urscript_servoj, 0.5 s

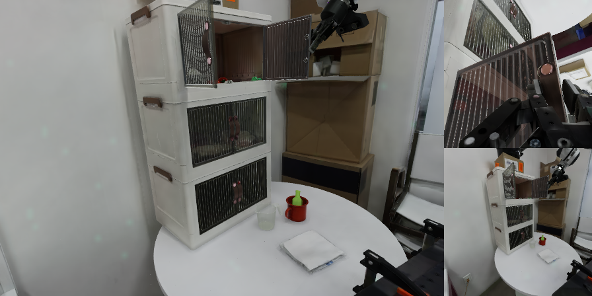R joints -29 26 -2 -69 37 84 -103, 636 -185 675, 18 60 -78, -96 29 1, 28. Camera 4 493 601, 86 -43 -28, -47 -88 -6
servoj([-0.5032, 0.4454, -0.0344, -1.2093, 0.6385, 1.4674, -1.8062])
rq_move(172)

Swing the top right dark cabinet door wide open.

servoj([-0.5169, 0.5129, -0.0315, -1.1063, 0.6369, 1.4296, -1.8125])
rq_move(255)
